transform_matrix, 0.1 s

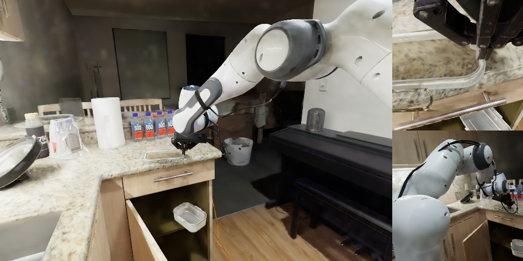R 825 93 25, 42 -3 -91, -29 -95 -11, 3. Camera 9 418 356, 87 -42 -25, -44 -90 -3
matrix: 0.858 -0.295 0.421 0.825 -0.313 -0.949 -0.027 0.093 0.408 -0.109 -0.907 0.025; gripper: 0.003

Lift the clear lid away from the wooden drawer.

matrix: 0.858 -0.297 0.419 0.812 -0.315 -0.949 -0.028 0.094 0.406 -0.108 -0.907 0.052; gripper: 0.000
